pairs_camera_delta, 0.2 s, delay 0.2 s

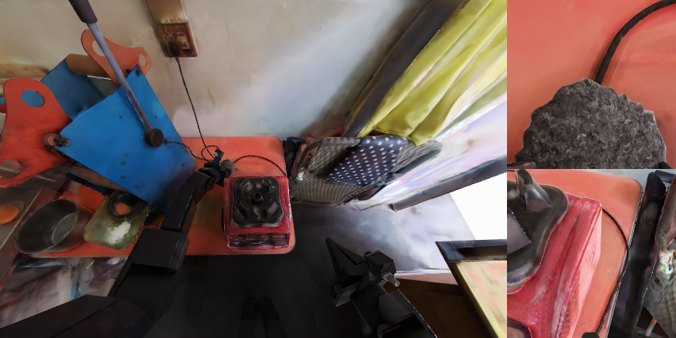R 169 165 353, -27 -52 81, 96 -25 15, 0. L -125 1 708, 32 -25 91, 90 37 -22, 55. Base. Camera 1382, 0 -50 -86

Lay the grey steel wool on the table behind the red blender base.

R: position x=+2 y=-1 z=-1 rotation rx=-0.1 ry=+0.2 rz=+0.0 | L: position x=+24 y=-30 z=+18 rotation rx=+0.0 ry=+1.6 rz=+2.2 grip=-2 | base forward=+0 left=+0 turn_left=+0.0
